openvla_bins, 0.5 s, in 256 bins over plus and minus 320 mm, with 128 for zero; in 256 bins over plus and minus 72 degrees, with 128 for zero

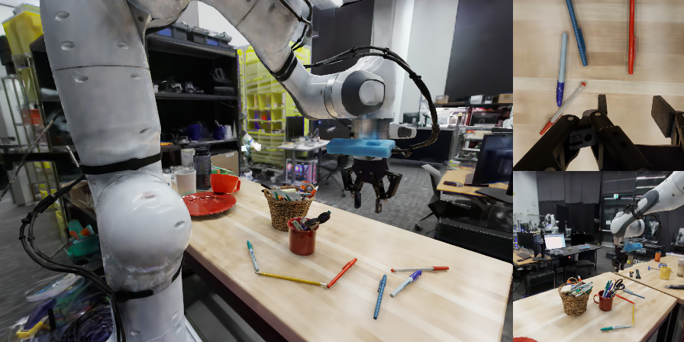R 276 88 618, 5 98 20, -67 -12 73, 44. Camera 409, 0 -97 -24

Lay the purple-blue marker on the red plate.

155 152 109 130 137 133 135
